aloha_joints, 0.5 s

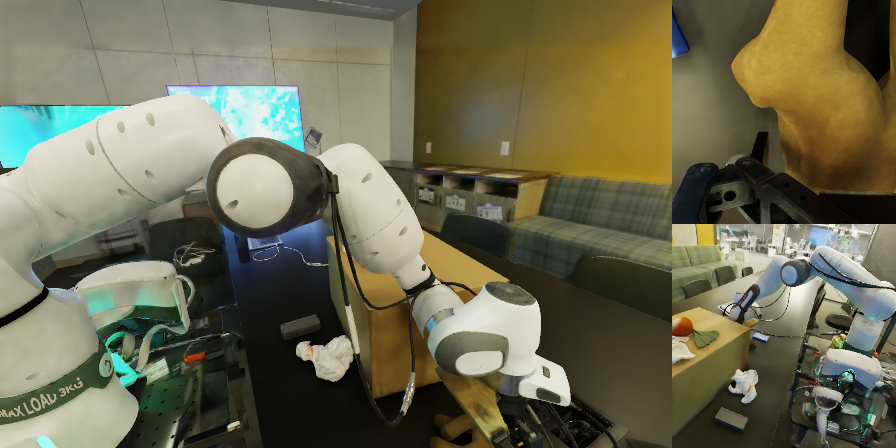R joints -13 70 -3 -77 8 153 -12, 681 -193 20, 8 -2 -100, 15 99 0, 85. Camera 270 -430 613, 35 89 -31, 92 -38 -6
[-0.221, 1.229, -0.060, -1.350, 0.131, 2.671, -0.207, 1.00]

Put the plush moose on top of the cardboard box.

[-0.231, 1.233, -0.049, -1.351, 0.131, 2.694, -0.209, 1.00]
